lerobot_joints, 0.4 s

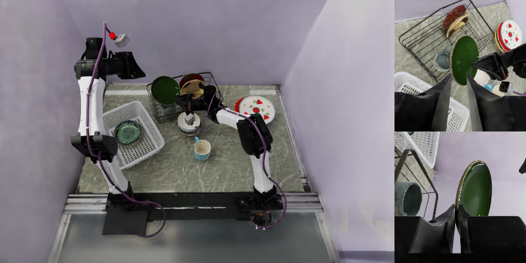R joints 29 124 85 29 -60 -100, 443 96 220, 0 100 -9, -4 9 100, 7. L joints 3 111 135 -63 37 -2, 458 230 379, 66 -57 -49, -41 -82 40, 27. Camera -178 3 969, 51 -2 -86, -1 -100 1
{"right_j1.pos": 29.4, "right_j2.pos": 124.1, "right_j3.pos": 85.3, "right_j4.pos": 29.4, "right_j5.pos": -60.0, "right_j6.pos": -100.1, "right_grip.pos": 7, "left_j1.pos": 3.4, "left_j2.pos": 110.6, "left_j3.pos": 135.1, "left_j4.pos": -62.8, "left_j5.pos": 37.2, "left_j6.pos": -1.6, "left_grip.pos": 29}

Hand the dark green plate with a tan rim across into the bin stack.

{"right_j1.pos": 37.9, "right_j2.pos": 126.6, "right_j3.pos": 91.7, "right_j4.pos": 20.9, "right_j5.pos": -48.5, "right_j6.pos": -90.9, "right_grip.pos": 0, "left_j1.pos": 2.4, "left_j2.pos": 111.8, "left_j3.pos": 130.5, "left_j4.pos": -64.2, "left_j5.pos": 36.5, "left_j6.pos": -1.2, "left_grip.pos": 39}
